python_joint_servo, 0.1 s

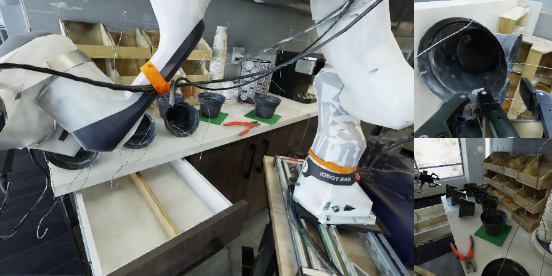R joints 19 35 9 -96 -78 109 -155, 710 112 155, 49 -75 -44, 42 -24 88, 40. Camera 282 511 396, 11 -88 -47, -98 -17 9
arm.servo_j([0.327, 0.614, 0.151, -1.682, -1.363, 1.894, -2.713])
arm.gripper.move(0.040)

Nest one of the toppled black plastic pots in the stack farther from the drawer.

arm.servo_j([0.339, 0.623, 0.141, -1.665, -1.373, 1.885, -2.727])
